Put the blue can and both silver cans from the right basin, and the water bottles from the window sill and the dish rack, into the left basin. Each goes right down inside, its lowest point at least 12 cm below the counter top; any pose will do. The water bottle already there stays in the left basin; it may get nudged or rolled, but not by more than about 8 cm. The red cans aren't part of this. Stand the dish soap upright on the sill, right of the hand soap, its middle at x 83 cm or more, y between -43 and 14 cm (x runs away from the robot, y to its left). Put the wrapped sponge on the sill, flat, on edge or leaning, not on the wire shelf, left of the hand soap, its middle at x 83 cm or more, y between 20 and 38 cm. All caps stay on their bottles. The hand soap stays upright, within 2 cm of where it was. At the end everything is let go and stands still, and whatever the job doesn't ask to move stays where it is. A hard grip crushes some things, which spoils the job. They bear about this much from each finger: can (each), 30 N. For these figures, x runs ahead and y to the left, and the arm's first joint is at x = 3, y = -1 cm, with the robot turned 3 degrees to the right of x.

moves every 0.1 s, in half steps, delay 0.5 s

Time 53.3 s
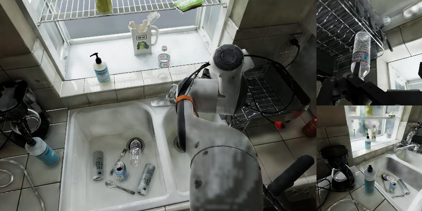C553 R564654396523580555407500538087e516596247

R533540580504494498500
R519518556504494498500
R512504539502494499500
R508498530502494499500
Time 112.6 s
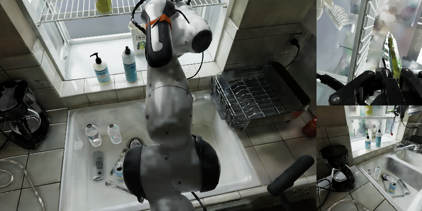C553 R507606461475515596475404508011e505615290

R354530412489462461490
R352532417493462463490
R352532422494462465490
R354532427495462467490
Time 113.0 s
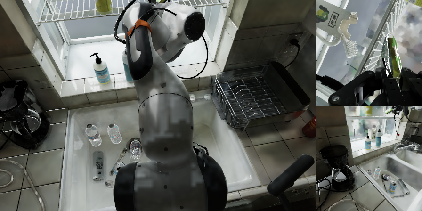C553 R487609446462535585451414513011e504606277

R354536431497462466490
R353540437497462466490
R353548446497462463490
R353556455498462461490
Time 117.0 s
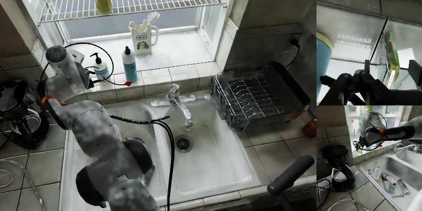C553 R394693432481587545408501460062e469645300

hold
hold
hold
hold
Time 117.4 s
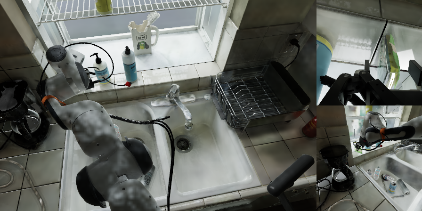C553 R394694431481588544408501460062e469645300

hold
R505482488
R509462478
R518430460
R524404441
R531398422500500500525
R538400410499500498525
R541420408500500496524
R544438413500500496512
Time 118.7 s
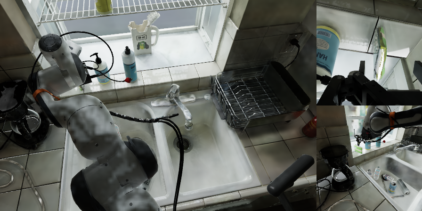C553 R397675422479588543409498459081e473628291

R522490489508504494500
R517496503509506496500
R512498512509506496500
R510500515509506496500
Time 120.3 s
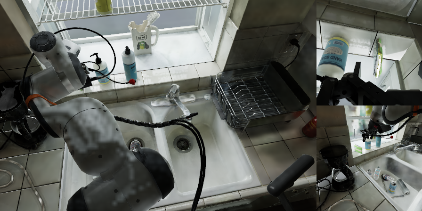C553 R405665407481588543408500460087e481612277

hold
hold
hold
hold
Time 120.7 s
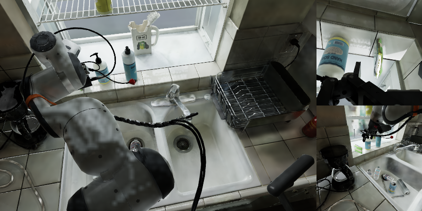C553 R405665407481588543408500460087e481612277

hold
hold
hold
hold
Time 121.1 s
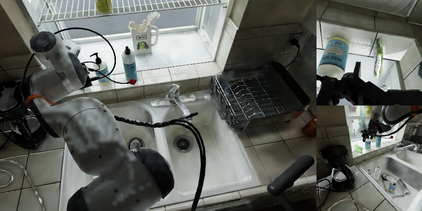C553 R405665407481588543408500460087e481612278

done
